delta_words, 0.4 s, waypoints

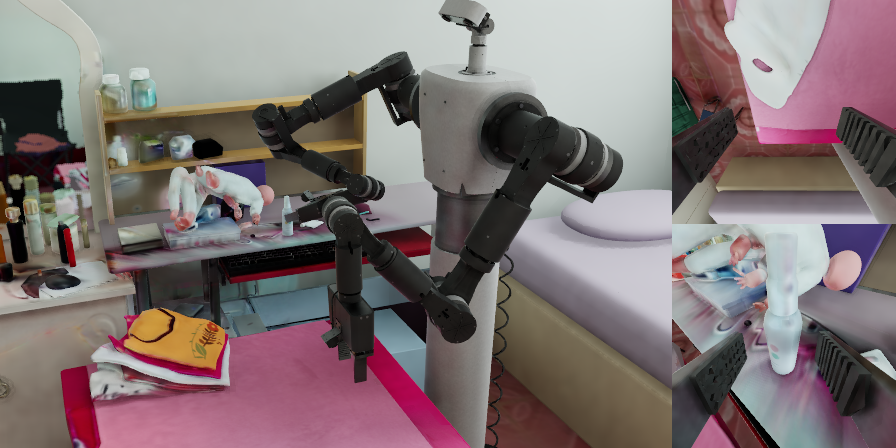R -119 733 2084, -79 41 46, 50 0 87, 53. L 31 751 1276, 4 100 1, -32 0 95, 80. Camera 1017, 0 34 94, 100 0 0

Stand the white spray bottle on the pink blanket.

R left 25 down 9 away 14 tipleft 1 close 33 L right 0 tipaway 0
